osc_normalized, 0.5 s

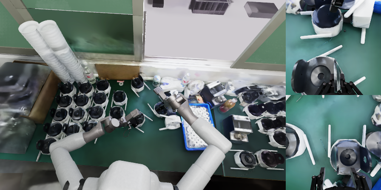R 532 -172 152, 24 20 -95, 63 -78 -1, 56. L 430 -9 108, 36 -63 -69, -87 -49 0, 12. Camera 79 -39 1172, 48 1 -88, 6 -100 2

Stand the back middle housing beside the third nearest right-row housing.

[0.002, -0.001, -0.001, -0.002, -0.002, 0.001, -0.59, 0.013, -0.040, 0.066, -0.001, -0.002, 0.272, 1.00]
